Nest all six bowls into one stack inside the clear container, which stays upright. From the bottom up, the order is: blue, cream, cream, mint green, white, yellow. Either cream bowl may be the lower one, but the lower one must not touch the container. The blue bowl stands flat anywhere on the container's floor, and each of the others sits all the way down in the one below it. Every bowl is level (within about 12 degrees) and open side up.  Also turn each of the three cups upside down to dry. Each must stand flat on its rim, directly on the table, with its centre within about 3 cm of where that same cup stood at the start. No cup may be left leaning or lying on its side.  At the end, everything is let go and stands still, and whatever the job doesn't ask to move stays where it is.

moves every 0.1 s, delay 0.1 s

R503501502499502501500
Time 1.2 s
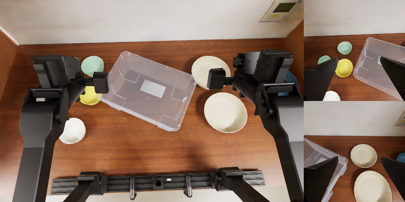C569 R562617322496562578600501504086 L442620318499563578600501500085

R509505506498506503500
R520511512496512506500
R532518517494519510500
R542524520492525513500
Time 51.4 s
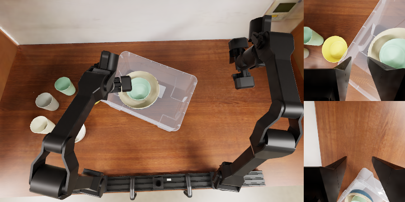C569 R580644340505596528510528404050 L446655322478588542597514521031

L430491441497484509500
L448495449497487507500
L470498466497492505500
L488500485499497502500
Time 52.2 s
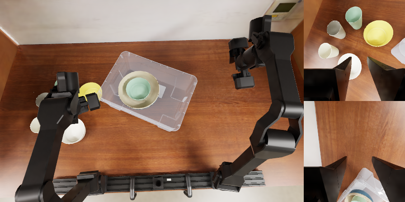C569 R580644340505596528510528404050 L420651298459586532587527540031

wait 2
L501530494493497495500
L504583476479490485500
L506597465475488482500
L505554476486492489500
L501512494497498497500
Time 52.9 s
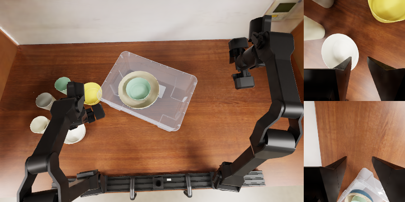C569 R580644340505596528510528404050 L422676289472596506586522545031

hold
hold
hold
hold
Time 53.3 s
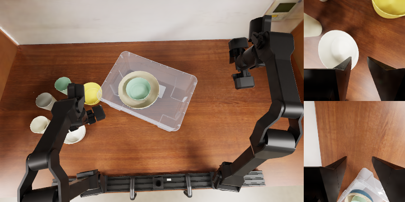C569 R580644340505596528510528404050 L422678289474596505587521545031

L499506500
L497512500
L496515500
L496514500
L497513499
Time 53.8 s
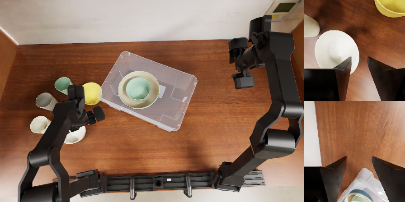C569 R580644340505596528510528404050 L421682289474596505587521545031

L497510500
L499506500499500500469
L500502500500500500469
L500500499500500500483
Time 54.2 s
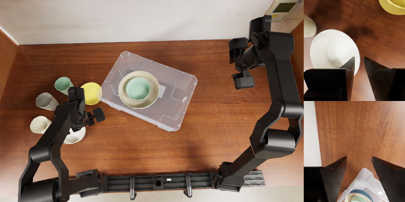C569 R580644340505596528510528404050 L420685289474596505587521545009

hold
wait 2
L500494500
L500488500
L500485500
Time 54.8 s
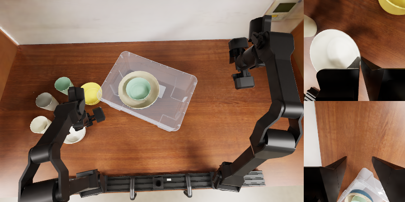C569 R580644340505596528510528404050 L420684288474596505587521545000

L500485499
L500485499
L500485500
L500486501
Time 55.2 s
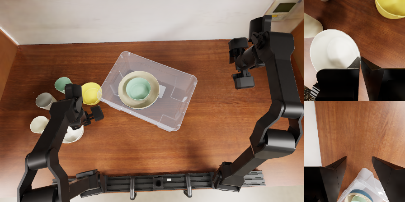C569 R580644340505596528510528404050 L420678288474596505587521545000

L500493500
L500498500
hold
hold
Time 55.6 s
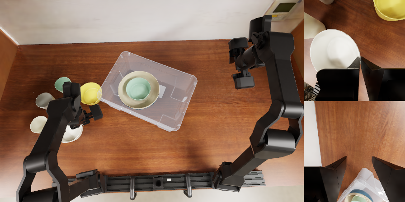C569 R580644340505596528510528404050 L420675288474596505587521545000

hold
L503496503500503501500
L513485510501510501500
L527469519502519501500
L541454522503528501500
L553443520504534500500
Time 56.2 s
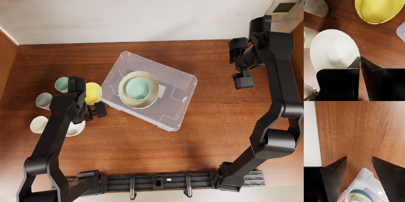C569 R580644340505596528510528404050 L427667294474596511593522529000

L560436512505538500500
L563433500505539501500
L560435488505539502500
L553440479505536501500
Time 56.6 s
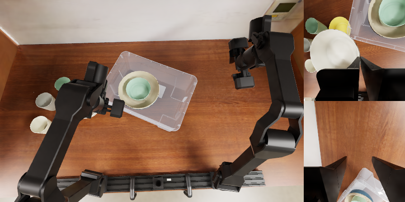C569 R580644340505596528510528404050 L450642297485595529595522479000

L542450475504531501500
L529463477503524501500
L516477484502515500500
L506491494501506500500
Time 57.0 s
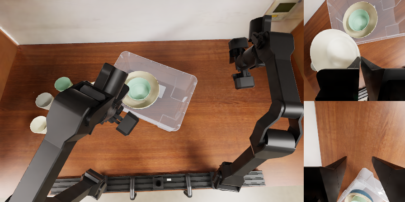C569 R580644340505596528510528404050 L464624290497593537580525445000

L501498499
hold
hold
hold
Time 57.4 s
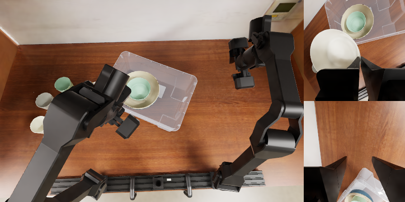C569 R580644340505596528510528404050 L465623289498593538578525442000

L504504506500501500500
L515516523499503501500
L529534543497506502500
L538553556495508503500
L542568559495510504500
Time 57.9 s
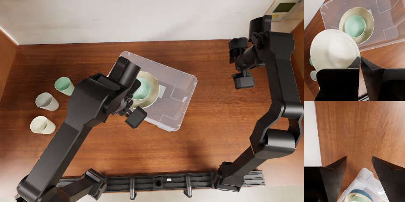C569 R580644340505596528510528404050 L473632300498593536575525438000

L540577554495511504500
L534576543496510503500
L526565530496507502500
L515542517498505501500
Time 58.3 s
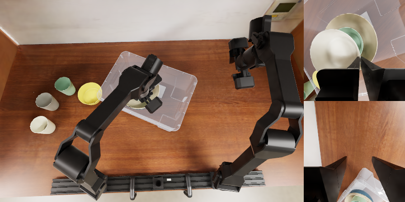C569 R580644340505596528510528404050 L487662320499596529564523427000

L506517507
L502503501
hold
hold
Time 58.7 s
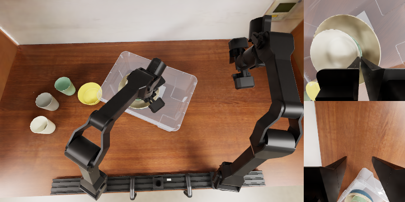C569 R580644340505596528510528404050 L489670322499596528562522425000

hold
L499505500
L499510501
L499513500
L499508500
L500504500499500501520
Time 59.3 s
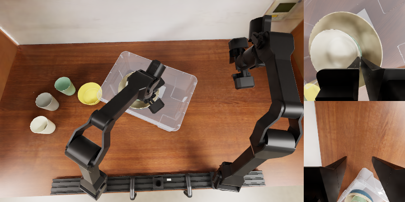C569 R580644340505596528510528404050 L489673322499596528562523425000

L500501500500500501520
L500500500500500500517
hold
hold
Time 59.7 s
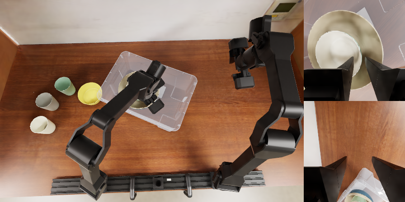C569 R580644340505596528510528404050 L489673322499596528562523425021

hold
hold
hold
L500494500500500500513
L500488499500500500513
